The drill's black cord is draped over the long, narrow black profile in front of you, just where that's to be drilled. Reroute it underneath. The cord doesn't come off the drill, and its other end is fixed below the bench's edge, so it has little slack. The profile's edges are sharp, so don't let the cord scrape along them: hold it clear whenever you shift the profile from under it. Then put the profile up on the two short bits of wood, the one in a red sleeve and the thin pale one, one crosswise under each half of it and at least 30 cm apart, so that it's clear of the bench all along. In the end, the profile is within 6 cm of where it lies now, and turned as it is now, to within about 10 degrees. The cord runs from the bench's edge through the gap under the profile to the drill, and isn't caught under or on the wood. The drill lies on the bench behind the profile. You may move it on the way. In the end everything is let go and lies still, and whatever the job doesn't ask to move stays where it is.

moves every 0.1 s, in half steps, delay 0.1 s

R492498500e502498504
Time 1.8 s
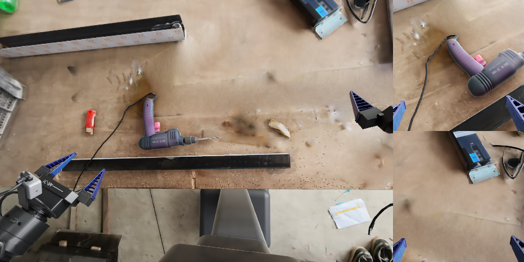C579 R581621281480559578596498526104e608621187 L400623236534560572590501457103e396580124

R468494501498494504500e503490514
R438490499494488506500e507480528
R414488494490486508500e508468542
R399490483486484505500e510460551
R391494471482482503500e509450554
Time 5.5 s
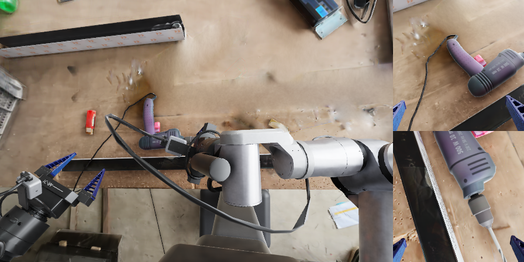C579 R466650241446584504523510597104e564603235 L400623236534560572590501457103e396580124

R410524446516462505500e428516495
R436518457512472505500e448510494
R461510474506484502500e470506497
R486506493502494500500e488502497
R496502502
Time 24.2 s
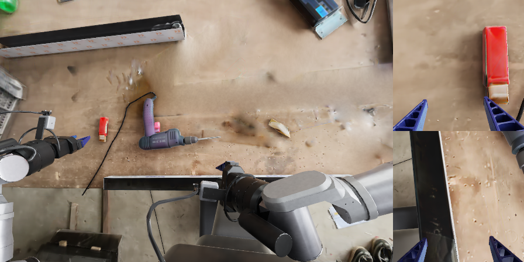C579 R487654221443582505510500600063e588586232 L358663256502592539600500495059e377587170

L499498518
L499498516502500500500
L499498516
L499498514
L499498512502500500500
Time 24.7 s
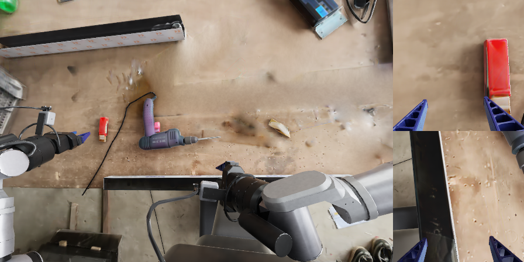C579 R487654221443582505510500600063e588586232 L358663260502592540600500495059e377588173

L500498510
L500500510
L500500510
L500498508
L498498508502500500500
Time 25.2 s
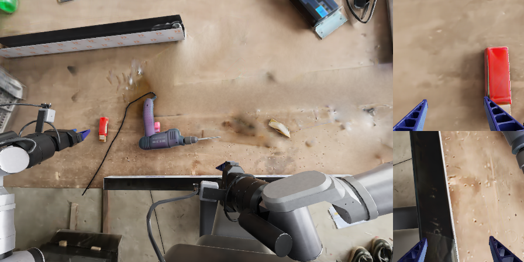C579 R487654221443582505510500600063e588586232 L358663262502591541600500495059e377588175

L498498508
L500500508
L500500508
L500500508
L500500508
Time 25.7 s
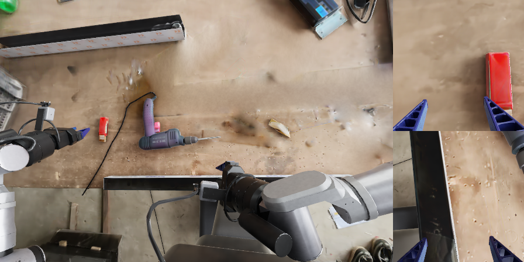C579 R487654221443582505510500600063e588586232 L358663264502591541600500495059e377588176

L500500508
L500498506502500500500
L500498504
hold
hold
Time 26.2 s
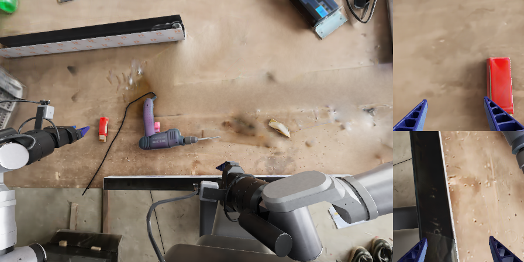C579 R487654221443582505510500600063e588586231 L358663265502591542600500495059e377589177

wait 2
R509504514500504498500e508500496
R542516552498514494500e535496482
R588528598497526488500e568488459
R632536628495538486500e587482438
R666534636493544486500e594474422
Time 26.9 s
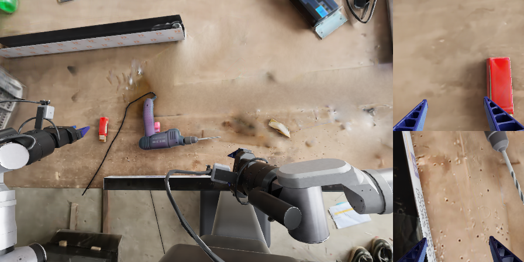C579 R500658234449585510522501598063e596585226 L358663265502591542600500495059e377589177

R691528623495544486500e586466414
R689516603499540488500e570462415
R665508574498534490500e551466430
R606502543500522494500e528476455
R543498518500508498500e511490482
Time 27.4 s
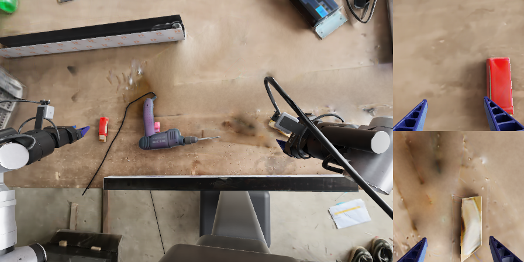C579 R543663259464591522552500586063e614577208 L358663265502591542600500495059e377589177

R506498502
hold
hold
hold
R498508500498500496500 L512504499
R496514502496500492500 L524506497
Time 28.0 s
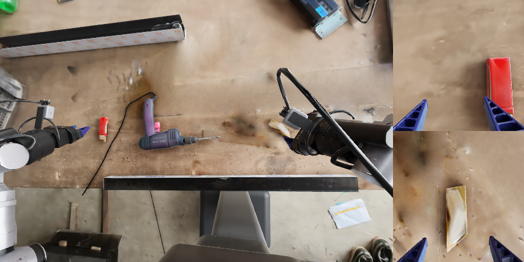C579 R546663260465591522553500585063e615576206 L358663266502591542600500495059e377589177

R496514504494500492500 L530508495
R498514506494500492500 L528508495500498500500
R496514506494502492500 L528508495
R498508504498500494500 L518504495
R498508504498500494494 L518506497
